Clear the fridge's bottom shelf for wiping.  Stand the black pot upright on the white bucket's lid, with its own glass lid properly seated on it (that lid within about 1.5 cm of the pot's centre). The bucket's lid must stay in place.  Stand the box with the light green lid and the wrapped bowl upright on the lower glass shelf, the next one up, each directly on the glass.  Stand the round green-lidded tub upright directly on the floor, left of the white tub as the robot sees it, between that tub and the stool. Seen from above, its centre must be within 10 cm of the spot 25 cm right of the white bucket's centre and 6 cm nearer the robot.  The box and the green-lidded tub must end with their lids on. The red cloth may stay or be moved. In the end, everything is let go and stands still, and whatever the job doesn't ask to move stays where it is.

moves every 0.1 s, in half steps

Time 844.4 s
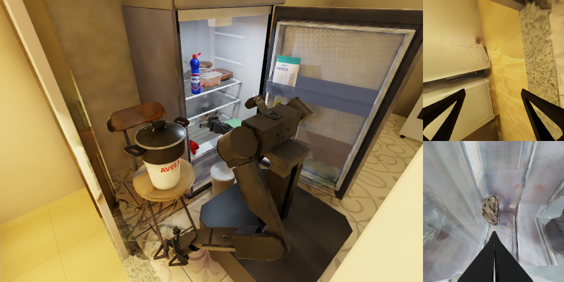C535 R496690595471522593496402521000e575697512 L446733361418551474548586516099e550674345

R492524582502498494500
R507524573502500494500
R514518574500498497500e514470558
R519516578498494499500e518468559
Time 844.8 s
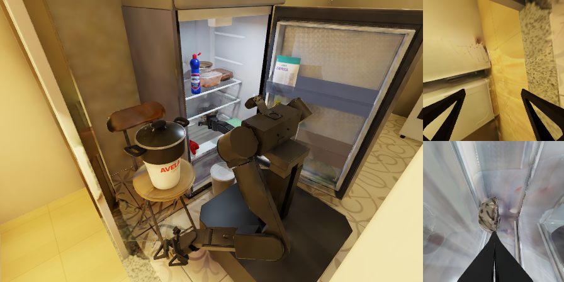C535 R493692605468521592496402520000e574692520 L446733361418551474548586516099e550674345

R526508591502494494500
R522506589501496496500
R519508586500496497500
R521514569
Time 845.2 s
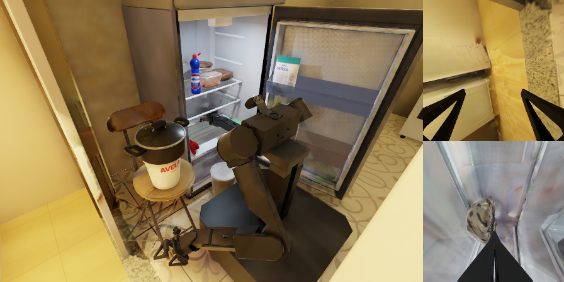C535 R494691622462518591493402517000e575684532 L446733361418551474548586516099e550674345

R528518570495500496500
R520516563494496498500
R525512557495500496500
R526506553495502496500
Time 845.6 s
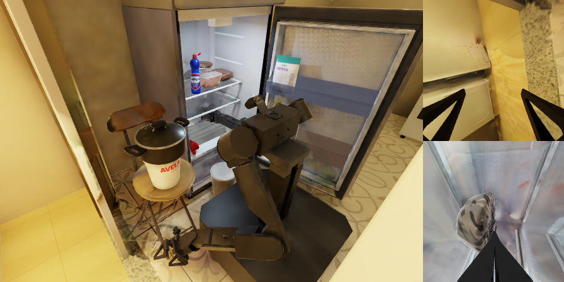C535 R495692631459520589491402518000e573677539 L446733361418551474548586516099e550674345

R520510545494502498500
R521510543494502498500
R522506539
R524506533
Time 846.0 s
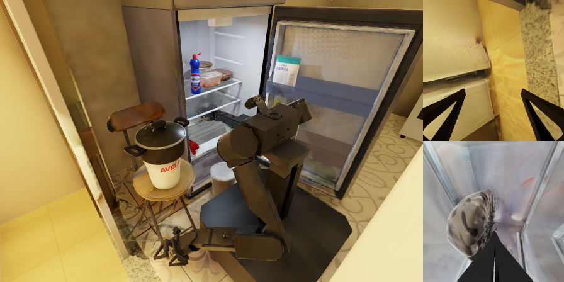C535 R495692637458522588490402519000e571671543 L446733361418551474548586516099e550674345

R521510528496502499500
R520510527
R521504528496502499500
R523504529
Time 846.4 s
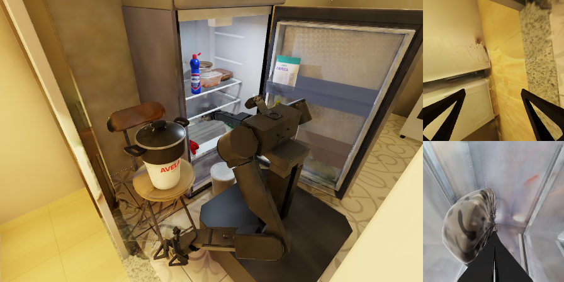C535 R495693640457524587489403521000e570668545 L446733361418551474548586516099e550674345

R522504526
R520506519
R519508511
R518506510
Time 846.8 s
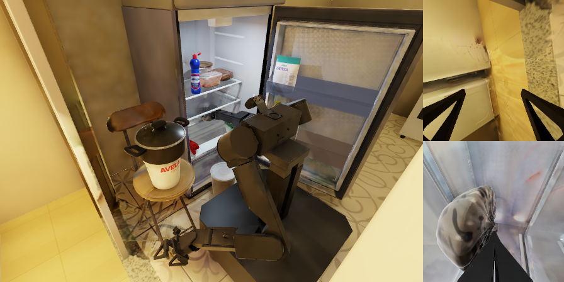C535 R495693641457524587489403522000e569665546 L446733361418551474548586516099e550674345

R518504510
R518504510
R516504508
R509504505
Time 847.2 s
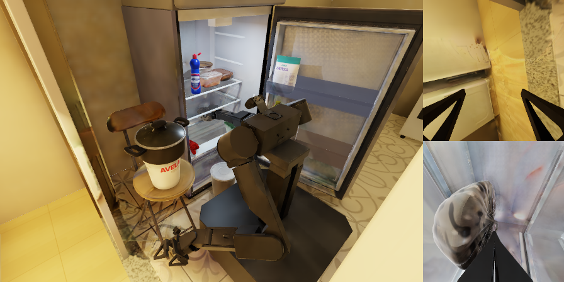C535 R497693642458524588489403522000e570665546 L446733361418551474548586516099e550674345

hold
hold
hold
hold
R499518502491500495500
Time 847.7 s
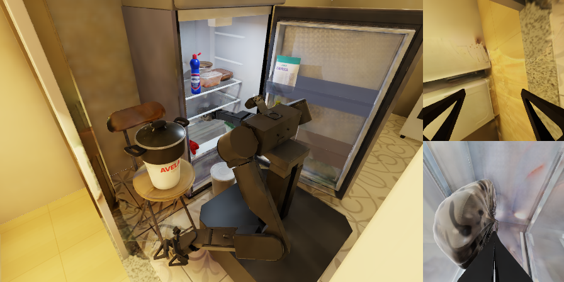C535 R497694643459526587488403523000e570665547 L446733361418551474548586516099e550674345

R499540502482500490500
R501544498485500493500
R505552491489500494500
R508564481491500495500
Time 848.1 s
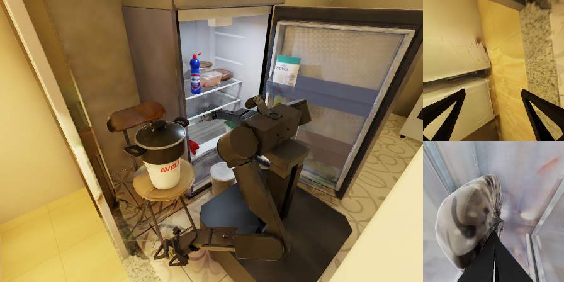C535 R498697645459530586487405527000e568661549 L446733361418551474548586516099e550674345

R510578475486500491500
R510578475486500491500
R509576474486500491500
R511580455483504489500
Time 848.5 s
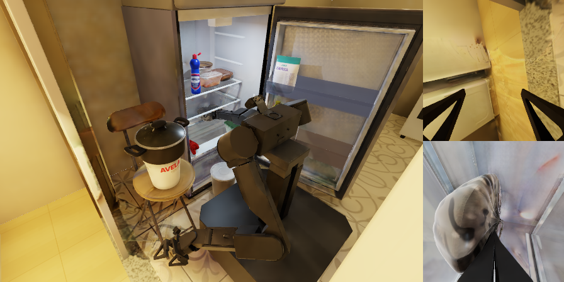C535 R498697645461530587487405528000e568660549 L446733361418551474548586516099e550674345

R511584436483508489500
R508580418488510493500
R504580407485510490500
R494578394484508492500
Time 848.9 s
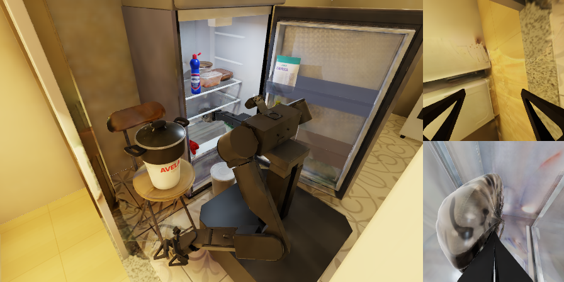C535 R501697637470533590488405530000e571672542 L446733361418551474548586516099e550674345

R489576385484506494500
R487578406485500496500
R484576406487498494500
R488576402485502490500
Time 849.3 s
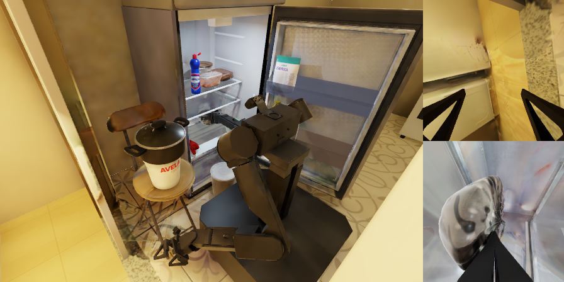C535 R500697627474533591490406532000e572680535 L446733361418551474548586516099e550674345

R486574410485500493500
R480574408485496493500
R482572402485496490500
R485572412486496491500
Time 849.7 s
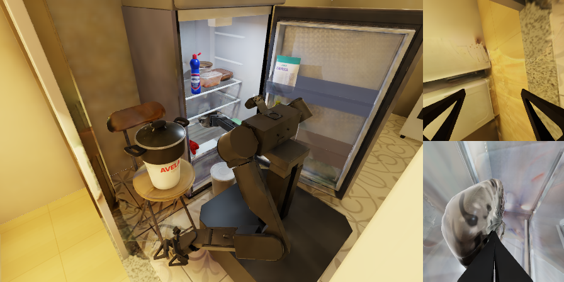C535 R497697615476534591492406533000e572686527 L446733361418551474548586516099e550674345

R482572409486494491500
R481572401488492490500
R482572409489492491500
R478570404488490490500
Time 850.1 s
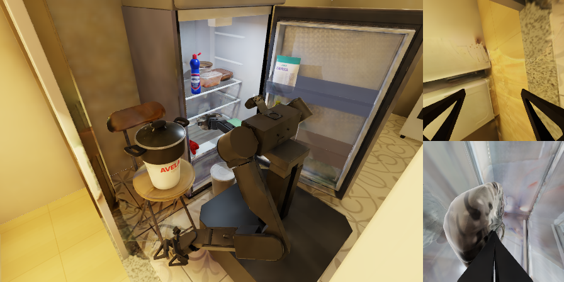C535 R495697605474534590492406533000e572691521 L446733361418551474548586516099e550674345

R482570399486488489500e517532457
R484570409488490490500e521528465
R489570407489488488500
R501568405487488487500
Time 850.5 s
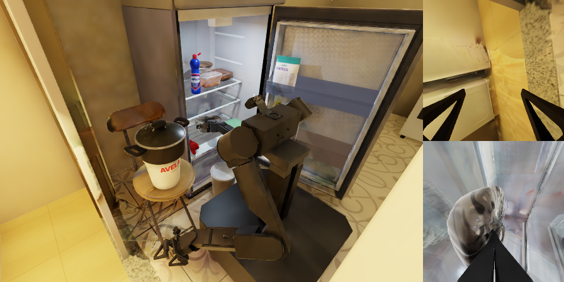C535 R492697595471535589490406533000e573694517 L446733361418551474548586516099e550674345

R502568413488490490500
R501566408486488491500
R506566399486486489500e537530458
R506566409488488490500e535526467
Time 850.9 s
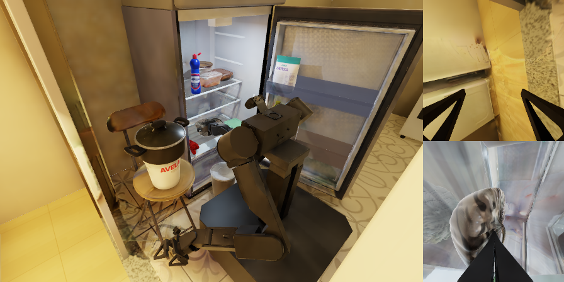C535 R492697585468536587489407535000e577697512 L446733361418551474548586516099e550674345

R512564414490486487500
R526564415489486485500
R526562425489490488500
R528560422489488488500
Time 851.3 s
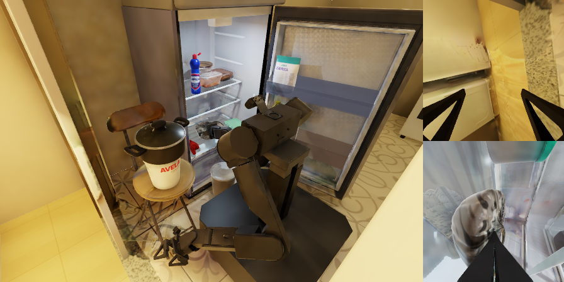C535 R493697573461537585487407534000e581700508 L446733361418551474548586516099e550674345

R531560419489486485500e551520470
R529560425490488487500e550518474
R528558435490490487500
R529558441490490487500
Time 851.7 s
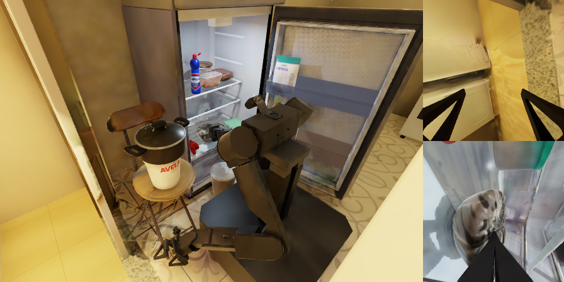C535 R496697564457538582484408535000e587702505 L446733361418551474548586516099e550674345

R527558439490490487500
R522558451490492487500
R520558457490492487500
R519556458492492485500
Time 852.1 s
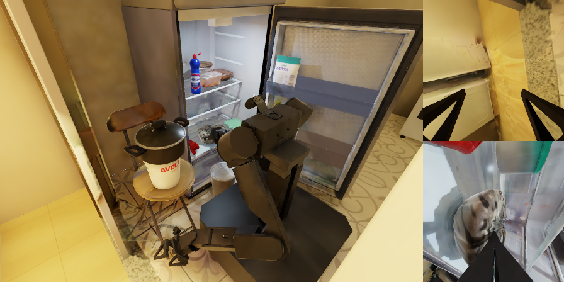C535 R499697559454539580483408535000e591704503 L446733361418551474548586516099e550674345

R519556458492494485500
R518556460490494487500
R518556460490492487500e532506490
R519556458492492488500e533506491
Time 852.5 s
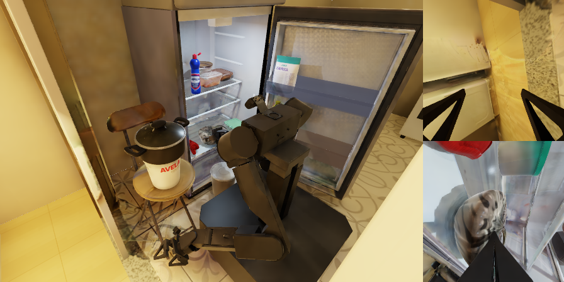C535 R501697556452540578482408535000e593704502 L446733361418551474548586516099e550674345

R518556463493494486500
R515556466493496486500
R511556471492496485500
R510556472492496485500
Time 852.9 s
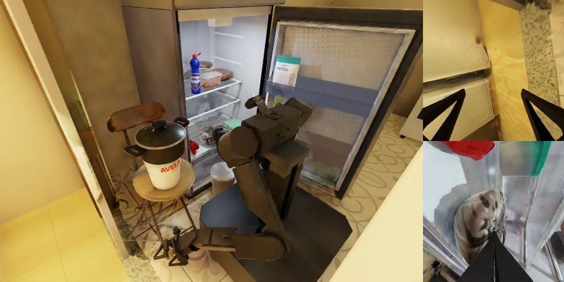C535 R501697555452540578481408535000e594704502 L446733361418551474548586516099e550674345

R509556474492496488500
R509556474492496488500
R510556475492496488500
R510556475492496485500
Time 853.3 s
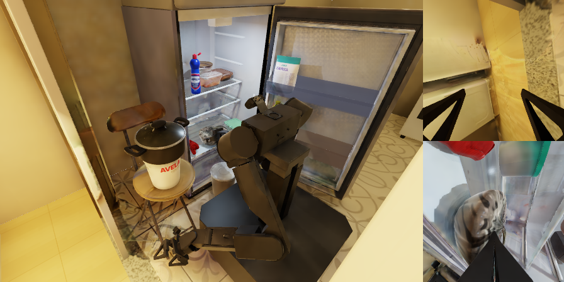C535 R502697555452539578481408535000e595704502 L446733361418551474548586516099e550674345

R510556475492496485500
R504532485495498491500
R498510499498500499500
R493486505
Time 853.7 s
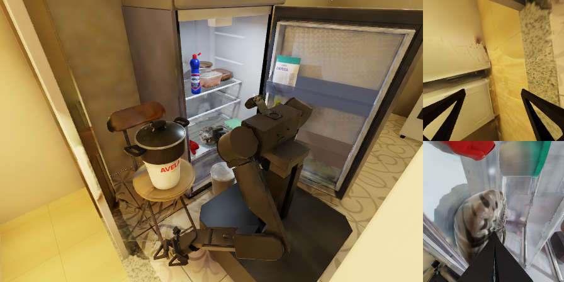C535 R502697555452540578480408535000e594704503 L446733361418551474548586516099e550674345

R490466512
R484468528489500494500
R480472540485500493500
R474472541487502494500
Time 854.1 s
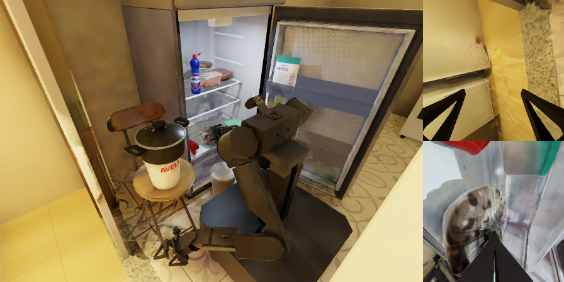C535 R500694560455550574473413542000e588702507 L446733361418551474548586516099e550674345

R484484523493502496500
R487496513491500498500
R488500511491498495500
R489498517491500495500e479486522
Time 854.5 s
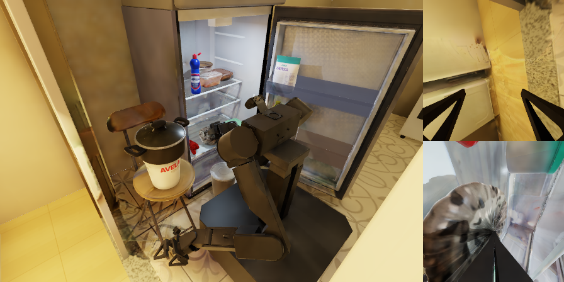C535 R499695564457556570470417548000e583700510 L446733361418551474548586516099e550674345

R484486516494500498500
R489490517495500496500
R493498515494502495500
R490496515494502498500
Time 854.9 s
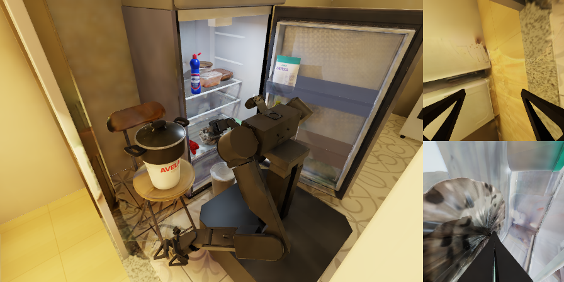C535 R498694567459560568468420551000e580698513 L446733361418551474548586516099e550674345

R486492507494500501500
R489494501
R490494497e496496507
R491496495e499496507
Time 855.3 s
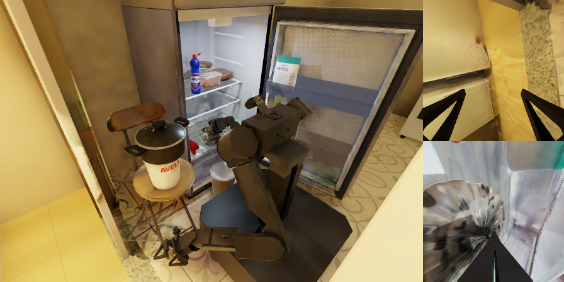C535 R497694568459562567468422554000e579697514 L446733361418551474548586516099e550674345

R493494499
R496494499
R496496499
R497498497
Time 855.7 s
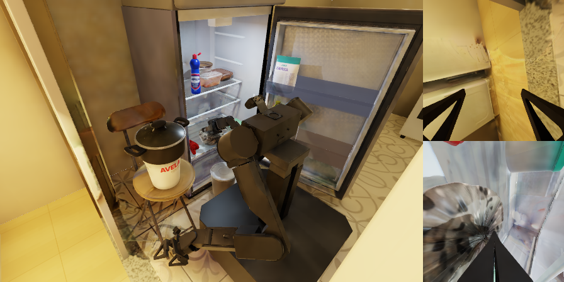C535 R497693568459562567468421553000e579697515 L446733361418551474548586516099e550674345

hold
hold
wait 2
R501520498
R503542497500500497500
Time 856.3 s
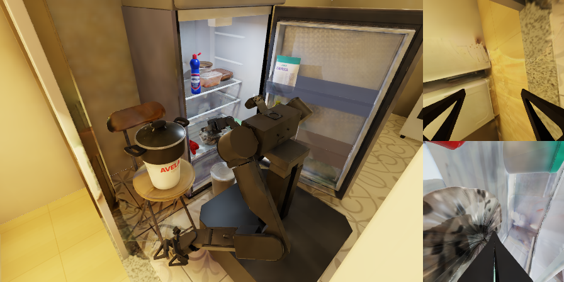C535 R495693568458560568469420552000e579696515 L446733361418551474548586516099e550674345

R511562493496498492500
R517574488492498488500
R515552492494500492500
R515548492492500491500
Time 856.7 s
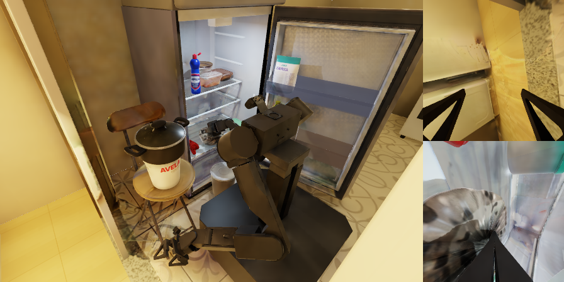C535 R495697568457561567469420552000e581697515 L446733361418551474548586516099e550674345

R522548482493500489500
R530550473493500489500
R537550465492500491500
R538548461492500491500
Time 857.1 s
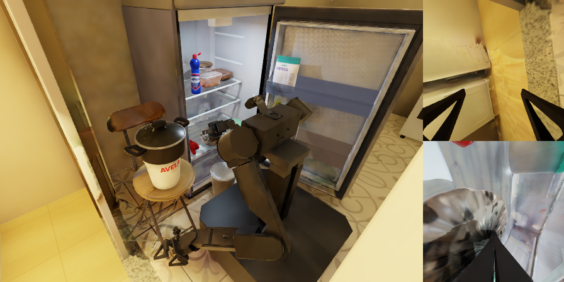C535 R497697566458560568469420552000e582698514 L446733361418551474548586516099e550674345

R539548459492500491500
R539546457491500492500
R531546463491500492500
R528546466491500492500e529514477
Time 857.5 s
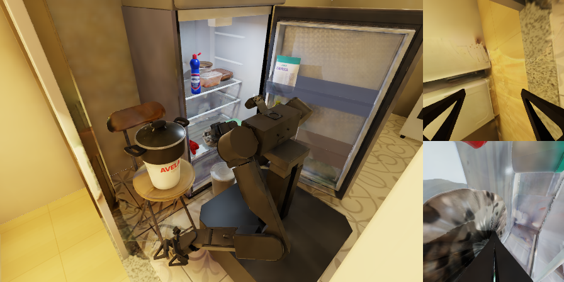C535 R501697561458560568469420552000e585700510 L446733361418551474548586516099e550674345

R528546469491500492500e529512480
R531544469492498491500
R527544473492498491500
R526544475492498491500
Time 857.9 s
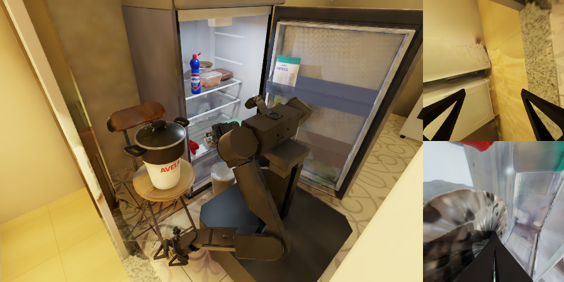C535 R503697559458561568469421552000e587701509 L446733361418551474548586516099e550674345

R526544475492500491500
R527544473494500492500
R527544473494500492500
R525544476492498491500
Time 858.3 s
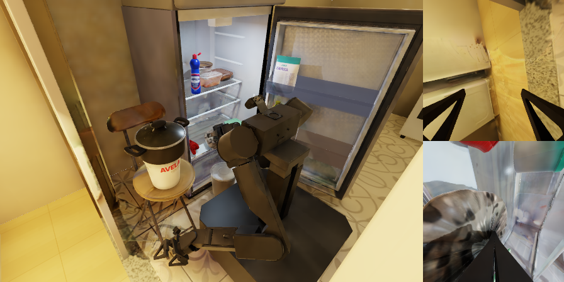C535 R505697557458560568469420552000e588702507 L446733361418551474548586516099e550674345

R521544481492498491500
R518544484492500491500
R517544486492500491500
R517544486492500491500
R517544486492500491500
R517544486492500491500
R517544486492500491500
R517544486492500491500
R508522494497500495500
R499500502498500499500
R503480497502500501500
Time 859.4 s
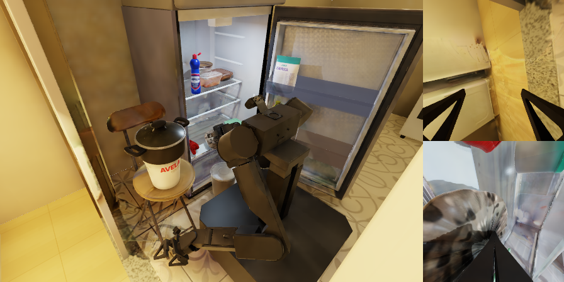C535 R505697556458561568468421552000e589702507 L446733361418551474548586516099e550674345

R505460491505500504500
R524468465512498510500
R535476446519498518500
R540504439515496510500
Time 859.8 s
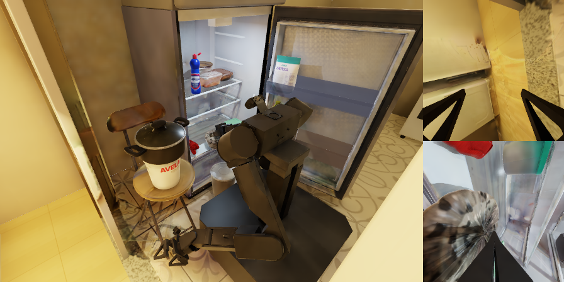C535 R509692551454552572473414544000e594703505 L446733361418551474548586516099e550674345

R547516440515496504500
R538496448518496510500
R535492446515494510500
R528504463507496504500
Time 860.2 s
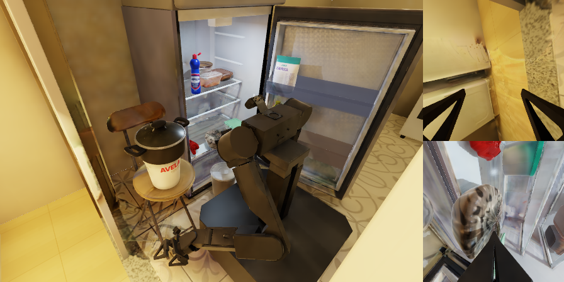C535 R516693542451542576477409535000e607705500 L446733361418551474548586516099e550674345

R520502470506498505500
R518494476508500506500
R519498471506496505500
R519504471506496502500
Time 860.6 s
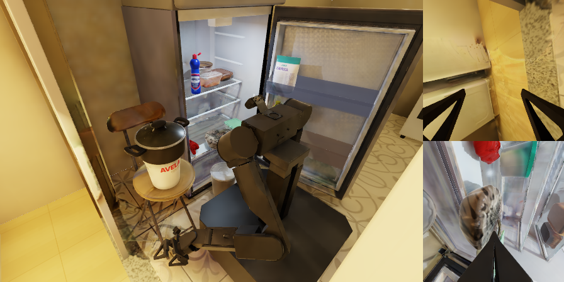C535 R518693538449536578480407530000e612705498 L446733361418551474548586516099e550674345

R518502478506498502500
R513498482
R515500482503498503500
R514498483505500504500
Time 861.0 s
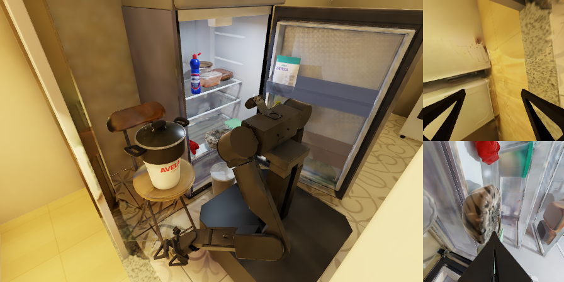C535 R520692535448532579482405527000e616705497 L446733361418551474548586516099e550674345

R515500482503498503500
R510500485
R508498494
R505498497
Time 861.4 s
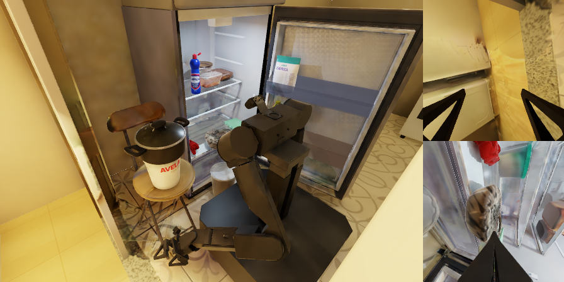C535 R521693534447532579482405526000e618704496 L446733361418551474548586516099e550674345

R504496495
R505498497
R505498497
R505500497
R501498498
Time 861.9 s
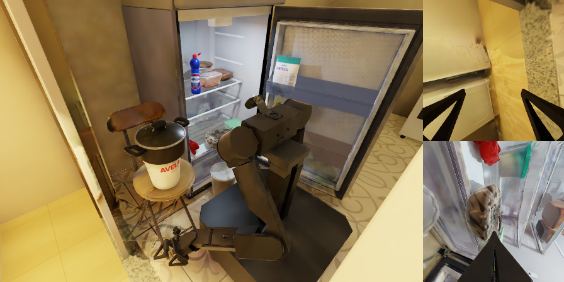C535 R521693533447531579482405526000e619704496 L446733361418551474548586516099e550674345

hold
hold
R501516498511502506540
R501534498521502512540
R503574490517498504540
